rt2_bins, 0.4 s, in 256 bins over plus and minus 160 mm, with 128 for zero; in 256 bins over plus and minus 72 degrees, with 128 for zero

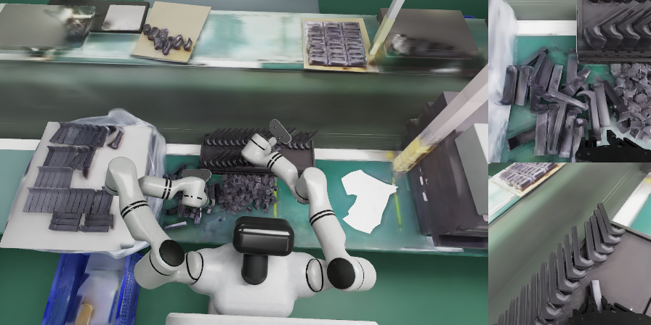R 515 -72 128, 43 -25 -87, -73 -66 -17, 12. L 289 193 82, 26 1 -97, 5 -100 0, 26. Camera -108 30 1233, 46 2 -89, 6 -100 1

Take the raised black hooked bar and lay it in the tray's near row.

0 128 127 128 128 128 128 157 128 128 128 128 128 128 149
